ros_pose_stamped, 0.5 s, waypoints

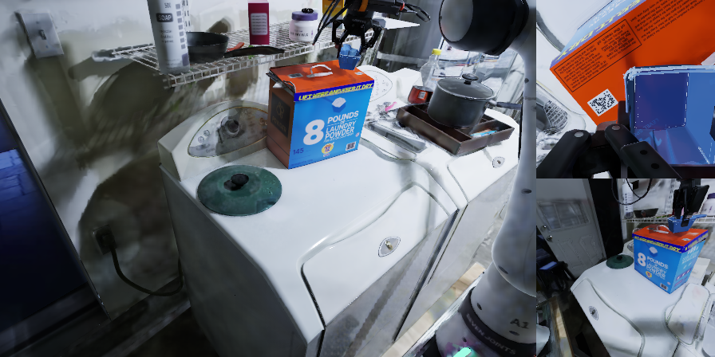R 647 -261 315, 12 2 -99, 68 72 10, 59. Camera 6 527 563, 65 -49 -58, -60 -80 2
pose: {position: {x: 0.6466, y: -0.2610, z: 0.3152}, orientation: {x: 0.371, y: 0.927, z: 0.033, w: 0.053}}
gripper: {position: 0.0587}

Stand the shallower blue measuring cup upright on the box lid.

pose: {position: {x: 0.6584, y: -0.2746, z: 0.2938}, orientation: {x: 0.376, y: 0.924, z: 0.031, w: 0.068}}
gripper: {position: 0.0184}
